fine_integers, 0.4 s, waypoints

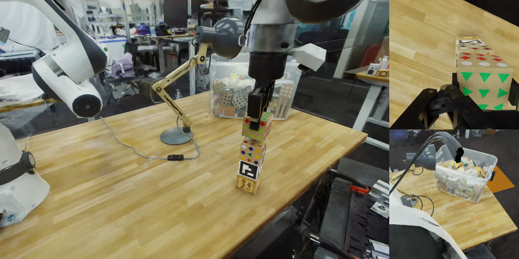R 388 50 227, -1 0 -100, -13 99 0, 56. Camera 241 478 452, 56 -66 -50, -77 -63 -2
38818,5017,22720,1973,-31264,36,5641

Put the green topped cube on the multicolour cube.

38732,5122,21390,2125,-31335,-66,1627
